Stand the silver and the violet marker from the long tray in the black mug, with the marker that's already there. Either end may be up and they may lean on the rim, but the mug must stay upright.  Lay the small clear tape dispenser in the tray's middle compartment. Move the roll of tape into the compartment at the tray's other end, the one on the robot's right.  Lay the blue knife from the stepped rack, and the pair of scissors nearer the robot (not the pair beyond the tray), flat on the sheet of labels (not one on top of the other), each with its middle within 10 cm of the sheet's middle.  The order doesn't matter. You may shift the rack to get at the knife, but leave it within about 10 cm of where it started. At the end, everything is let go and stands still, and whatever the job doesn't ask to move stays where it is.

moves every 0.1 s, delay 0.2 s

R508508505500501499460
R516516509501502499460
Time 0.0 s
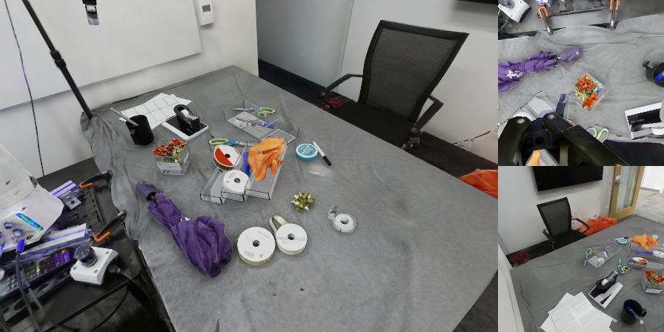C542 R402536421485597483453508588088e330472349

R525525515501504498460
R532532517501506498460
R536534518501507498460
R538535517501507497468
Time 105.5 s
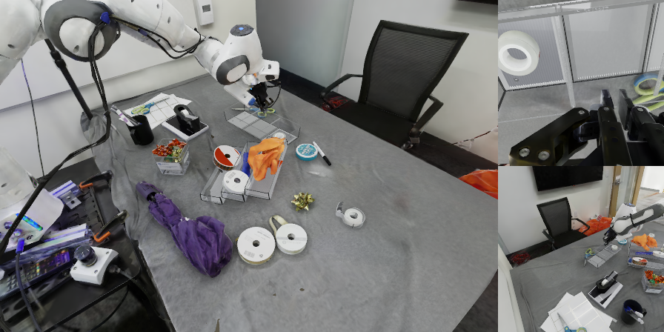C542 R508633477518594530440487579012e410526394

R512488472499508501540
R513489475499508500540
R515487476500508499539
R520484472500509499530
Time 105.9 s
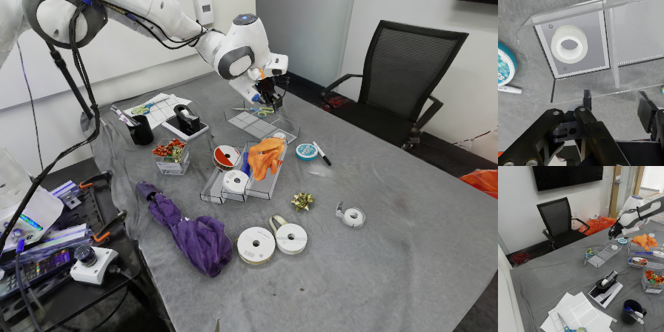C542 R516624464524594526448490585047e409519389

R516486478500507499521
R518487476500508498513
R519488475500508498500
R521488471500509497500
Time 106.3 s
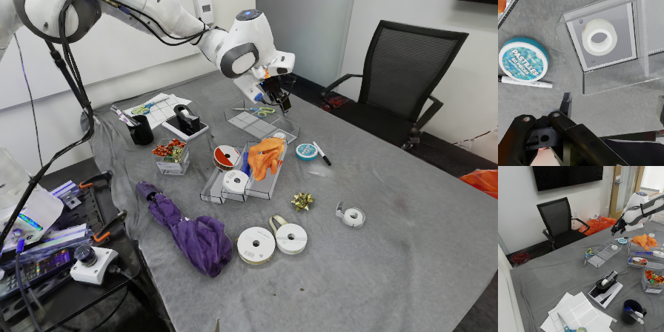C542 R523620454529593522457492590084e409516387

R517490478501507498500
R518492476501508498500
R519494474501509497500
R522494470501510496500
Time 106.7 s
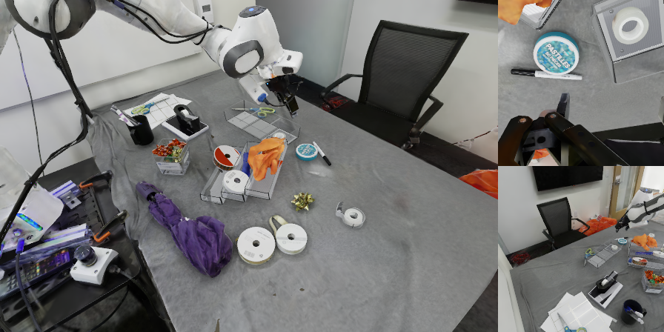C542 R529616444533593518465494594086e409515385

R517496477501507497500
R516498475501507497500
R517499473501508497500
R519500469500509497500
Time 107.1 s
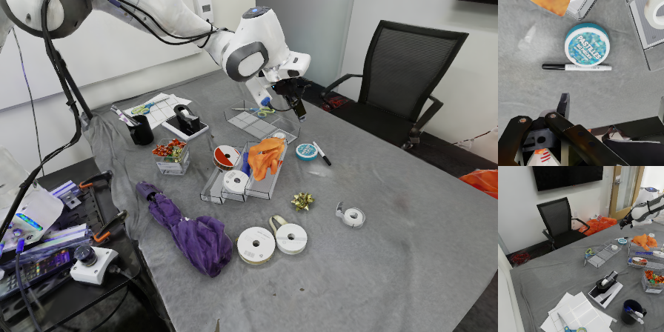C542 R535615434538591514475496597086e409514383

R515500477500507498500
R516502476501508497500
R517504474501508497500
R519506469501509496500
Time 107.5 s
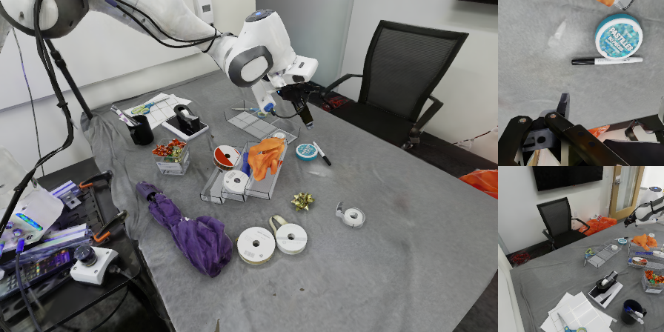C542 R540614422542590510484497599086e410514382

R516506476501507497500
R517509475500507496500
R517511475500508496500
R519513471500509496500
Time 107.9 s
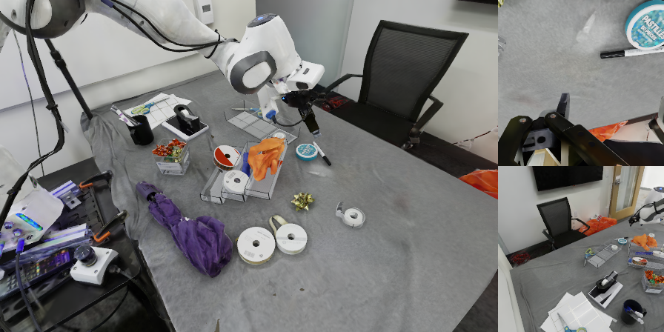C542 R545614411545589505494498600086e411514380

R516512479500507496500
R517514477500507496500
R517515475501507496500
R518517470501508496500
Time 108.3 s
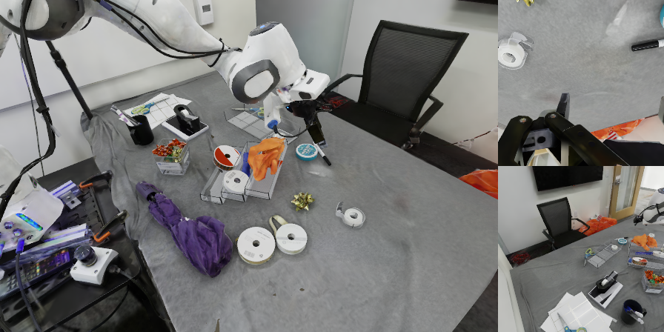C542 R548615399548588500504498600086e412516379

R516515478501506496500
R517518477500506496500
R518520477500506496500
R519523474501507496500
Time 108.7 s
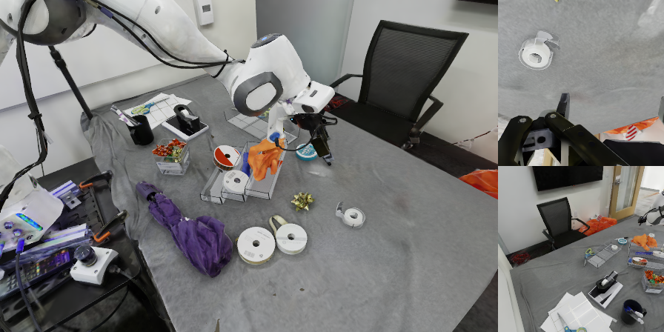C542 R551618388551586495513499599086e414518377

R518521482501505497500
R521523482501504497500
R524525481501504497500
R526528478501504496500
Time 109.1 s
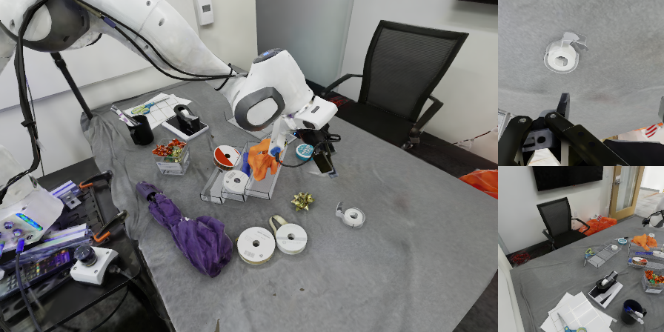C542 R553622376552585490521499598086e415521375

R525526485501503496500
R526529485501502496500
R526532486501502496500
R527532485501502496500
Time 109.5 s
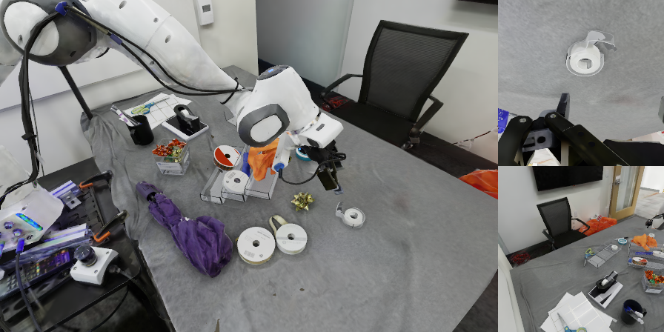C542 R556628366553584487526499596086e418526373

R524527491501501497500
R524526496501500497500
R523525501501499497500
R522524504501499497500
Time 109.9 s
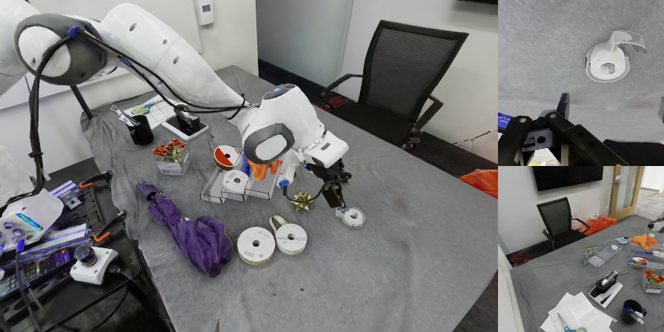C542 R559635358553583484530499595086e421534370

R520523506
R519521508
R518519510
R516518511
